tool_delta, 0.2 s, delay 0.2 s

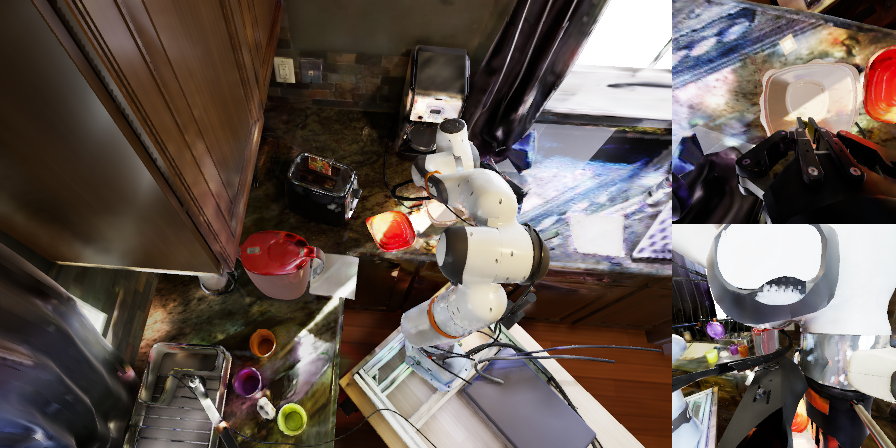R 386 1262 759, 20 98 -5, -97 19 -16, 13. Camera 1392, 0 89 45, 100 0 0

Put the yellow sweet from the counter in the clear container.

R507500534500501499487
